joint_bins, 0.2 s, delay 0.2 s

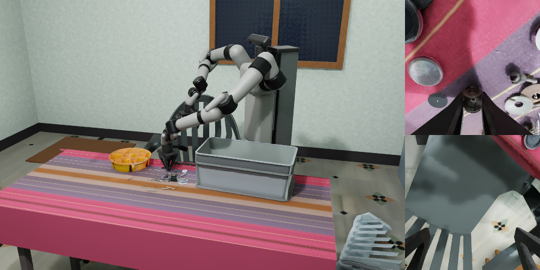R joints -54 72 -75 -141 -7 59 -58, 305 -177 158, 0 -1 -100, 100 0 0, 90. L joints -49 3 -66 -51 -51 -32 -62, 474 -15 14, 0 1 -100, -25 97 1, 18. Camera 900 1706 835, -31 -89 -34, -94 33 0

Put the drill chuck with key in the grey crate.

128 128 128 128 128 128 128 253 126 130 128 125 131 129 126 0
